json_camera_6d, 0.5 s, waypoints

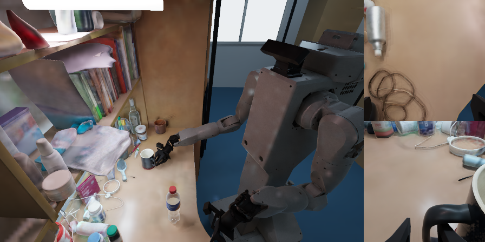R -172 278 1156, -57 65 -49, -79 -28 55, 25. L 122 458 703, -55 77 34, 29 -21 93, 89. Base. Camera 943, 0 -83 -56
{"right": {"position": [-0.172, 0.278, 1.156], "rotation": [-0.221, -0.705, -0.674, -0.788, -0.279, 0.549], "gripper": 0.025}, "left": {"position": [0.122, 0.458, 0.703], "rotation": [-0.788, -0.607, 0.105, 0.286, -0.209, 0.935], "gripper": 0.089}, "base": [0.000, 0.000, 0.000]}

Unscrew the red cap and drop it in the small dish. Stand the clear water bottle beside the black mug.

{"right": {"position": [-0.143, 0.241, 1.166], "rotation": [-0.229, -0.708, -0.668, -0.788, -0.268, 0.554], "gripper": 0.026}, "left": {"position": [0.111, 0.452, 0.713], "rotation": [-0.725, -0.687, 0.052, 0.310, -0.258, 0.915], "gripper": 0.089}, "base": [0.000, 0.000, 0.000]}
